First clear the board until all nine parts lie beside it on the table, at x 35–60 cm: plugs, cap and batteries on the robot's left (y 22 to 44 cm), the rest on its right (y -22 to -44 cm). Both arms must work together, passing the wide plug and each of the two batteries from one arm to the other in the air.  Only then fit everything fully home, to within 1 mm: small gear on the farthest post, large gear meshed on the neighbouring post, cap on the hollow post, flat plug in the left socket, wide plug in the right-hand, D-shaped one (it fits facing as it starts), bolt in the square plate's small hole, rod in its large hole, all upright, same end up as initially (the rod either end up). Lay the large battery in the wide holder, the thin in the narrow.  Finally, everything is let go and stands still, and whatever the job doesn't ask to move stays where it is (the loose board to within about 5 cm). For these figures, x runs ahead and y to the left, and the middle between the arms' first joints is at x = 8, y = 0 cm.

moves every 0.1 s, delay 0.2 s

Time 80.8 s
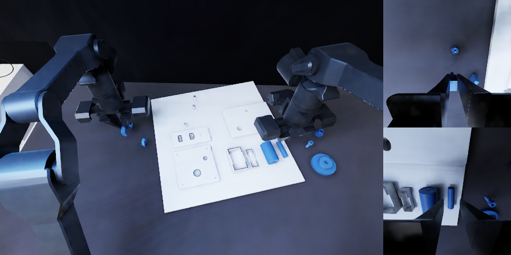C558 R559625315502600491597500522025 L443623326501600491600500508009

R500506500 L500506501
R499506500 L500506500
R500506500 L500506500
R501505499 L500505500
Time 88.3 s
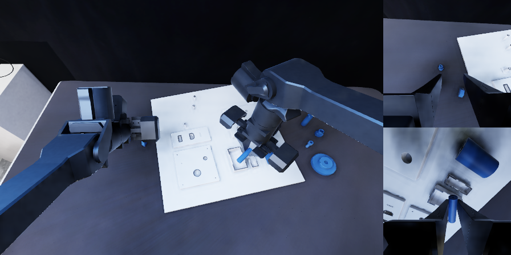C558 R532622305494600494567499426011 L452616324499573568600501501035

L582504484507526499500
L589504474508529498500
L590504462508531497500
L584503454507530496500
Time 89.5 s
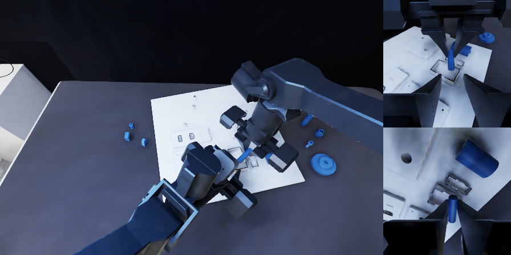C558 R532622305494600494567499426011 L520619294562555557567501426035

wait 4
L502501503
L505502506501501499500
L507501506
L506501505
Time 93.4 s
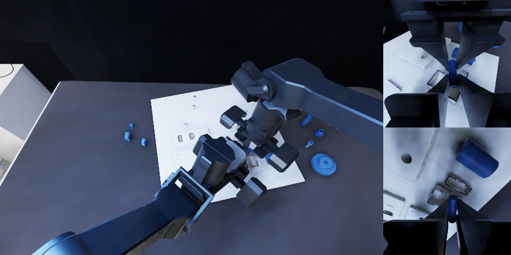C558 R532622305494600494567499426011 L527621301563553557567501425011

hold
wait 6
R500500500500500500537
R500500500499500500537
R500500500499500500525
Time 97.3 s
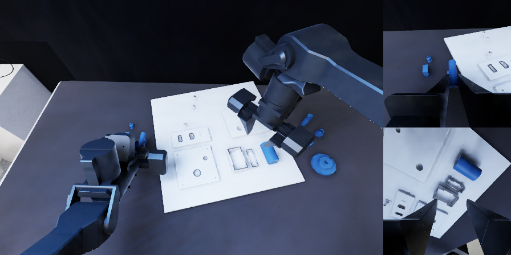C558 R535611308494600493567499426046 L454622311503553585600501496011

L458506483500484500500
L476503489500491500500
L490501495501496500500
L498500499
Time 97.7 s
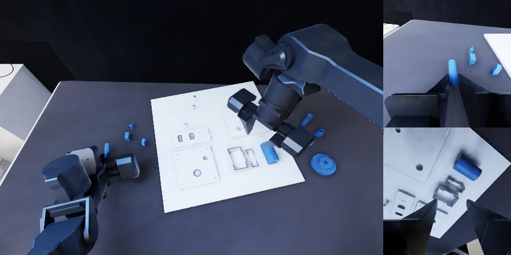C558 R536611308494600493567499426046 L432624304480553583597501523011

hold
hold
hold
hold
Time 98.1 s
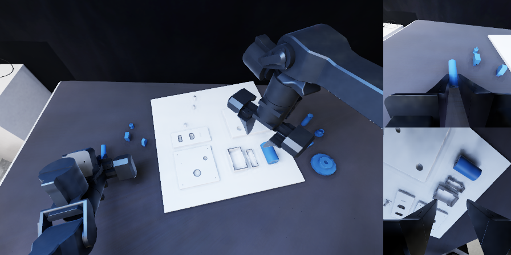C558 R536611308494600493567499426046 L432624304479552583597501524011

hold
R500501500
R502502500501496500500
R504503501501492500500
R505504502501487499500
R507505503501484499500
R509508503500481499500
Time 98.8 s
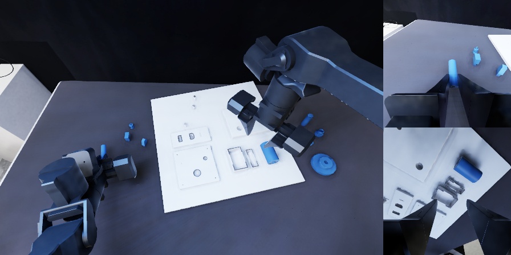C558 R536612309494600493572499431046 L432624304479552583597501524011

R509508503500479499500
R510509503501478499500
R510509503501476500500
R511509503500475500500
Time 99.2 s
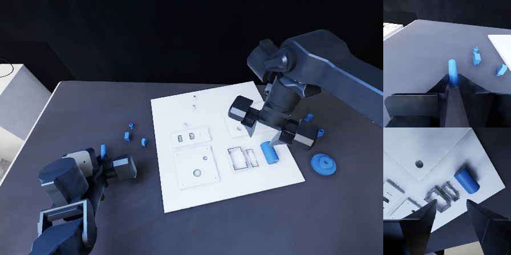C558 R540615310497600492590499456046 L432624304479552583597501524011

R511508502500476499500
R511509502500477499500
R510508502500478499500
R509507502500480500500
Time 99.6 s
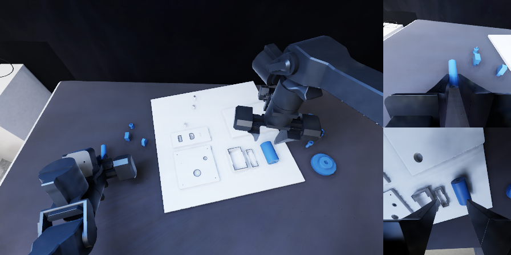C558 R544618311499600492599499484046 L432624304479552583597501524011

R508506502499482500500
R507506501499485500500
R506504501500489500500
R504502500500494500500
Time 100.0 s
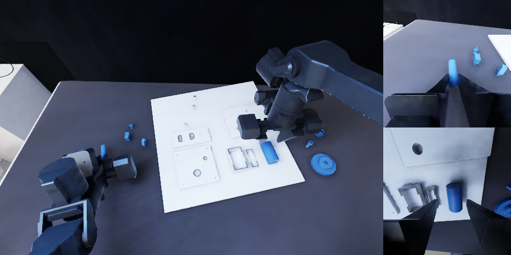C558 R547621311501600491599500511046 L432624304479552583597501524011

hold
hold
hold
hold
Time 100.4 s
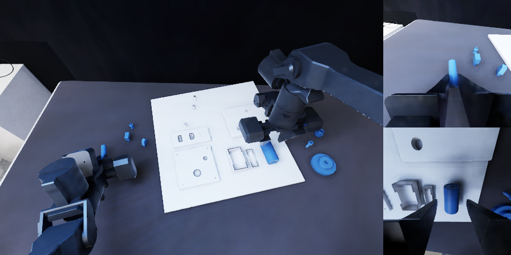C558 R548622311501600491598500519046 L432624304479552583597501524011

hold
R500504500 L500503500
R500507500 L499507500499500500500
R500508500500499499500 L500508500
R500507501 L500507500498500499500
R500507501 L500507500
R500507500 L500506500
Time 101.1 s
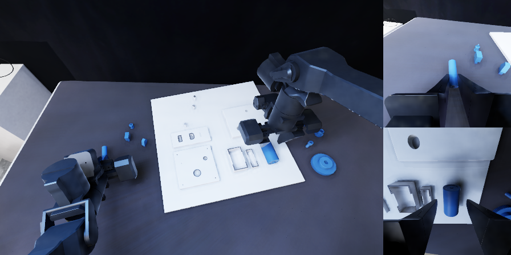C558 R548624311502600491598499519046 L432627304479553582597501524011

R500506500 L500505500
R499505500 L500505500
R500505500 L501505500
R500505501 L500505500
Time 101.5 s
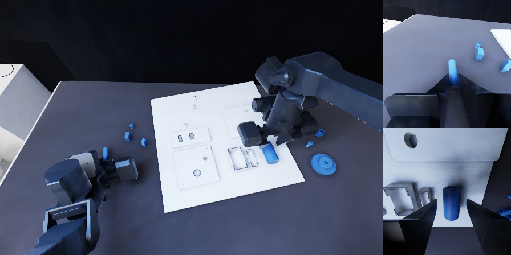C558 R548626311502600491598499519046 L432629304479554582597501524011

R500504500 L500503500
R500504500 L500504500
R500505500 L500504500
R501505500 L500504499
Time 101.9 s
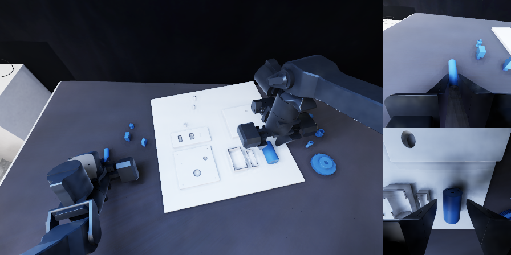C558 R548628311502600491598499519046 L431630304479554582597501524011

R500505500 L501504499
R499505499 L501505500
R500505500 L499505501
R500505500 L499504500
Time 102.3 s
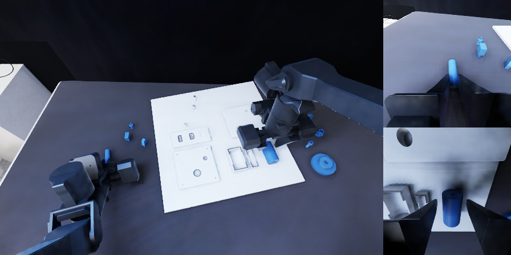C558 R548630311502600491598499519046 L432632304480554582597501524011

R500503500 L500503499
hold
hold
hold
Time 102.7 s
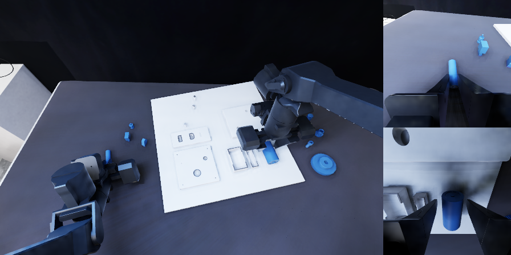C558 R548631311502600491598499519046 L431633304479554582597501524011

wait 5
R500501501500500500476 L500500500500500500540
R500501500500500500476 L500500500500500500540
R500500500500500500490 L500500500500500500530
R499500499500500500493 L500500500500500500509
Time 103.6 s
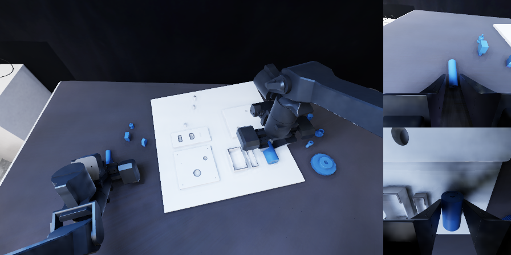C558 R548631311502600491598499519031 L432633304480554582597501524033

R500499500500500500493
R500500500500500500493
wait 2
R500488500 L500487499
R500476499 L500472500
R495471497500504500490 L513467499500502500500
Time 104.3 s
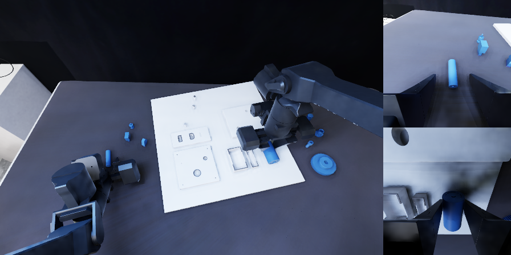C558 R548631311502600491598500519029 L432632304480553582597501524053

R490473495500508500490 L527467497500504500500
R487475495500510501504 L533467496500505500500
R487474496500510501500 L532467495499505500500
R492485497500506500500 L519480497
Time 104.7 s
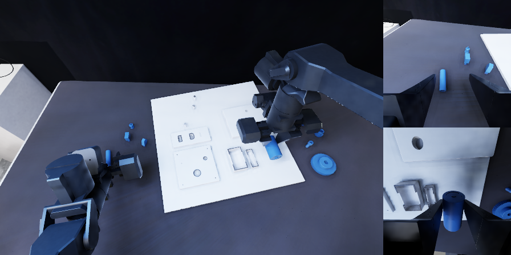C558 R545619310502600491599499511028 L440619303483554582598501519053

R498495500 L506494499
hold
hold
hold
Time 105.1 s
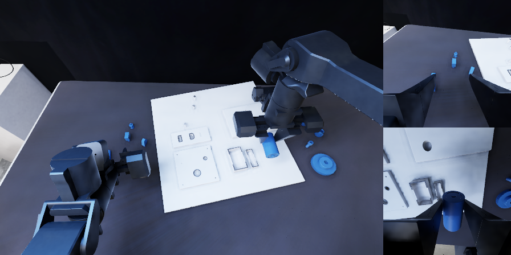C558 R543615309501600490600499506029 L444614302485555582598501517053

hold
R499500500500501500500
R497501500500505500500
R495502499500511501500
R492503498501515501500
R491504497501519500500
R489504497500522500500
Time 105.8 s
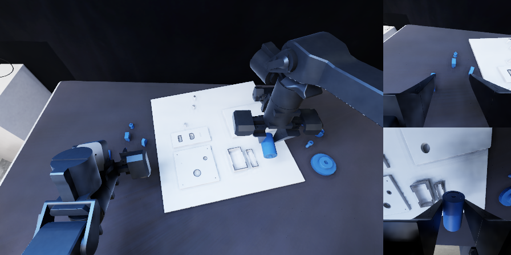C558 R543616309501600491600499496029 L444614302485555582598501517053

R488505497500524501500
R487505496500525501500
R488505495500525501500
R489505495499525501500
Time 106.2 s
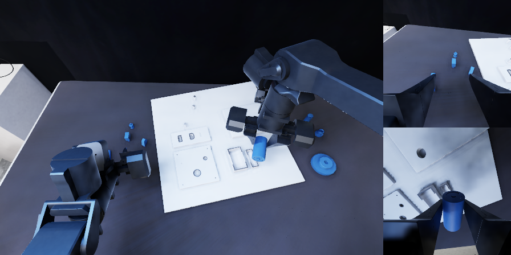C558 R538618308498600492594499466029 L444614302485555582598501517053

R489504495499523501500
R490504496499520501500
R492503496499517501500
R494502497499513501500
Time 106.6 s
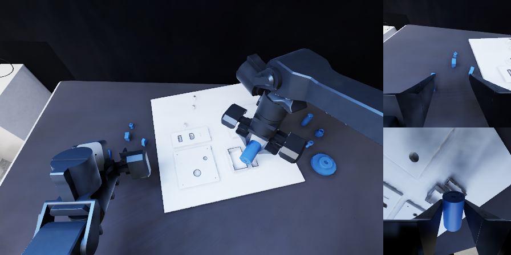C558 R534620306496600492578499437029 L444614302485555582599501517053

R496501498500508500500
R498500499500503500500
R500499500
hold
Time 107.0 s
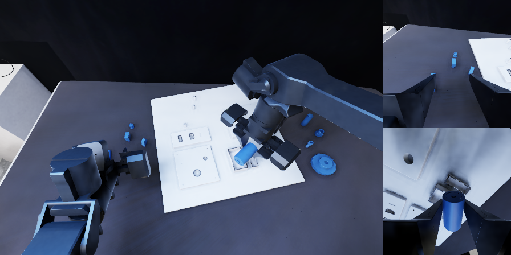C558 R532621305494600493567499426029 L444614302485555582599501517053

hold
hold
hold
hold
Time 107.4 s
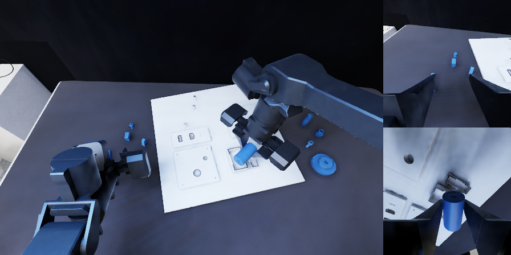C558 R532621305494600493567499426029 L444614302485555582599501517053

hold
L505499502501502500500
L521500506500508500500
L543501511499517500500
L564499513500525500500
L579501509500530500500
L590501501500533500500
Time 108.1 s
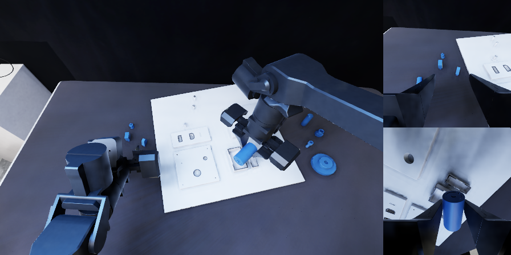C558 R532621305494600493567499426029 L456614305498555584600501501053

L595503492500535500500
L595504482501535500500
L588505473500533500500
L574504470500528500500
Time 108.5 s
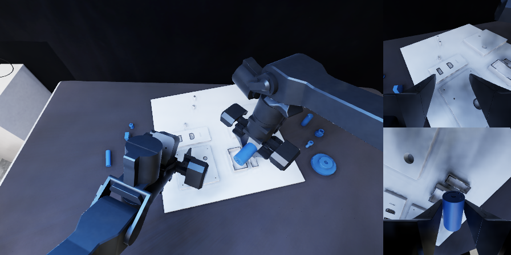C558 R532621305494600493567499426029 L491615305536555575590500456053

L555504473501521500500
L533503482501513500500
L513501493500505500500
L503500499
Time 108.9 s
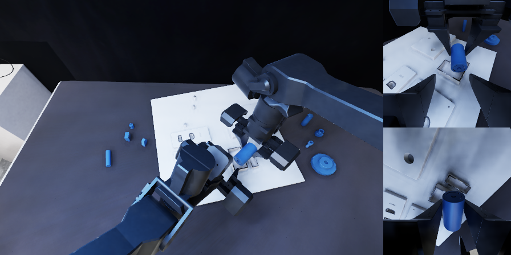C558 R532621305494600493567499426029 L518617295561554558569500428053

hold
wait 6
L508501507
L522505520502500498500
L526507524502500498500
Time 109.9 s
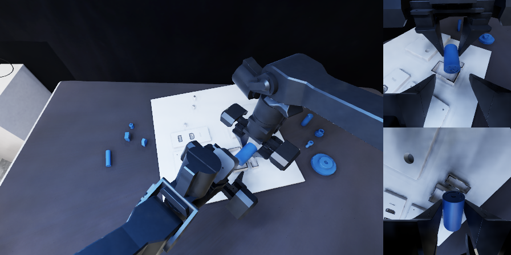C558 R532621305494600493567499426029 L520617294562555556567500426053

L515503514
L504501504
hold
hold
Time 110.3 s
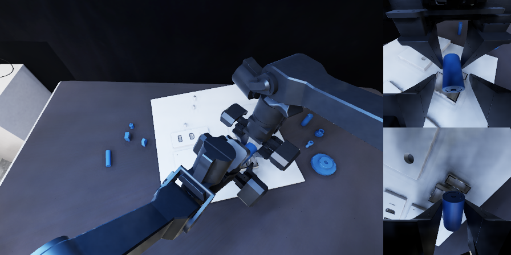C558 R532621305494600493567499426029 L527620301563553557567501425053

hold
L500499500501500499468
L500499500501500500468
L500500499500500500483
L500499501500500500493
